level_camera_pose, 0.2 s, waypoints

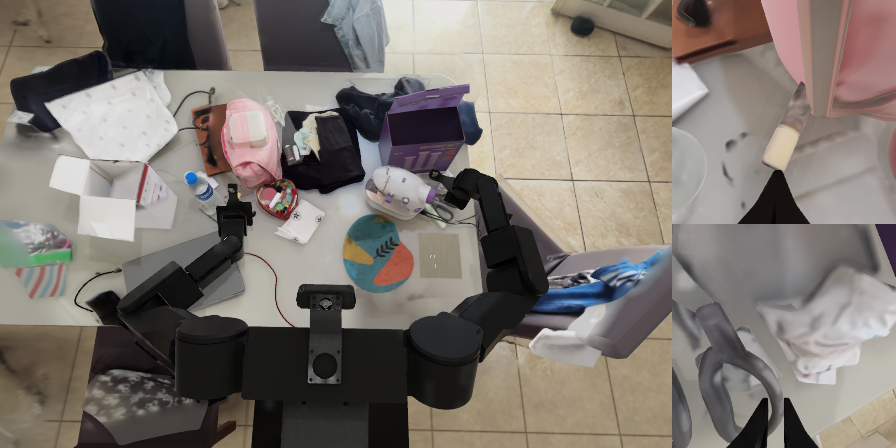R 381 1156 485, 11 98 17, 53 -20 83, 10. L -313 1155 462, -16 67 73, 99 15 8, 0. Camera 1172, 0 95 32, 100 0 0
R595789371511598517553480583010 L422789366484567573599515508000

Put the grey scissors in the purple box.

R595789371511598517553480583004 L422789365483566573598516508000
